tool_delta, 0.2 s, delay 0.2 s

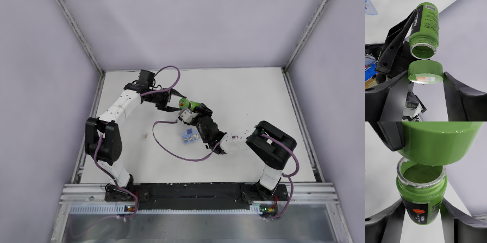R 44 817 539, -32 14 94, 58 -75 31, 49. L -32 743 519, 80 59 13, 24 -52 82, 49. Camera 955, -3 87 50, 100 4 0

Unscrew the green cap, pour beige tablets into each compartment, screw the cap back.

R501512503490500504457 L502504510496501492458
